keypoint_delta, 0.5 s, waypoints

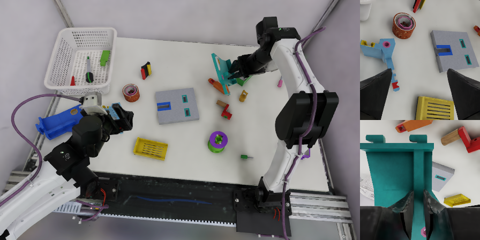R 204 655 532, -26 93 26, 26 32 -91, 14. L -202 679 372, 17 32 93, 93 -35 -5, 85. Camera 829, 1 89 46, 100 -1 0

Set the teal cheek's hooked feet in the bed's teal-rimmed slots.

R451523487436485438425470461 L500500500
